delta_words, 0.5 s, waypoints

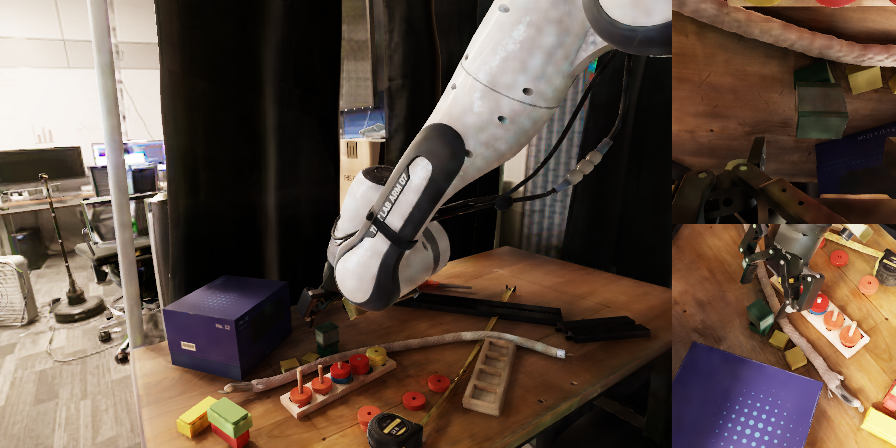R -36 363 732, -28 86 42, -82 1 -57, 81. Camera 442, -1 23 97, 100 6 0

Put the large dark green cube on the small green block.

R right 12 up 53 near 18 tipaway 0
